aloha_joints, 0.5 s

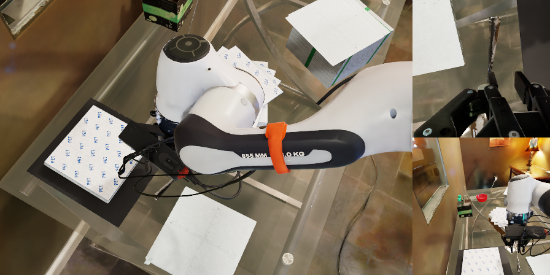R joints -48 59 72 -125 -63 122 102, 460 224 52, -13 9 -99, 62 78 -2, 28. Camera 151 201 801, 45 -6 -89, -3 -100 6
[-0.843, 1.033, 1.257, -2.183, -1.092, 2.123, 1.781, 0.31]

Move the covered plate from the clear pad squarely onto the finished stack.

[-0.422, 0.937, 1.229, -2.003, -1.161, 1.814, 1.617, 0.31]
